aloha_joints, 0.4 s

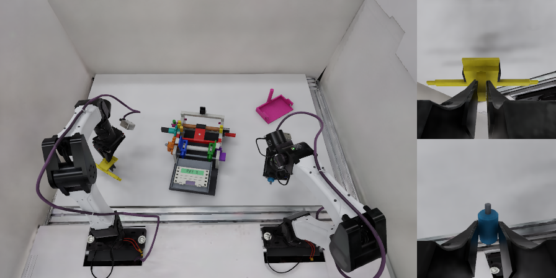R joints 19 64 47 -55 9 30, 196 -247 102, 35 -5 -94, -20 -98 -2, 23. L joints 6 105 80 -69 -1 38, 287 367 83, -7 1 -100, -52 -85 3, 12. Camera -170 -14 946, 53 -1 -85, -1 -100 0
[0.110, 1.839, 1.402, -1.204, -0.025, 0.669, 0.13, 0.327, 1.119, 0.827, -0.962, 0.162, 0.517, 0.25]

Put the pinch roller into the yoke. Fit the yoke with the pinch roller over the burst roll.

[0.134, 1.813, 1.502, -1.303, -0.027, 0.597, 0.00, 0.474, 1.323, 1.109, -1.025, 0.131, 0.414, 0.00]
